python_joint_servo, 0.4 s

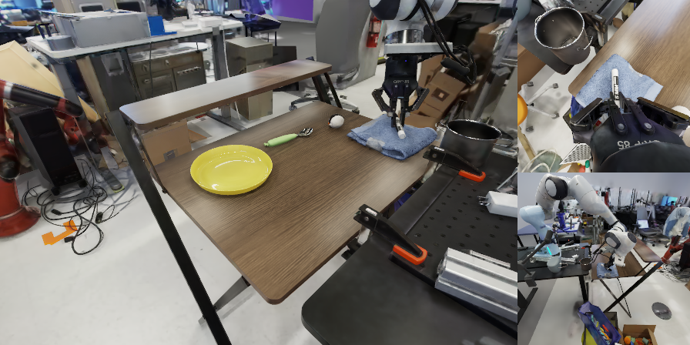R joints -30 49 1 -91 9 112 17, 489 -241 46, -35 37 -86, 78 63 -5, 15. Camera 211 464 376, 63 -51 -58, -65 -76 -3
arm.servo_j([-0.528, 0.858, 0.011, -1.594, 0.156, 1.948, 0.291])
arm.gripper.move(0.015)

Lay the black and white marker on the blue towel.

arm.servo_j([-0.550, 0.869, 0.033, -1.575, 0.188, 1.917, 0.257])
arm.gripper.move(0.000)
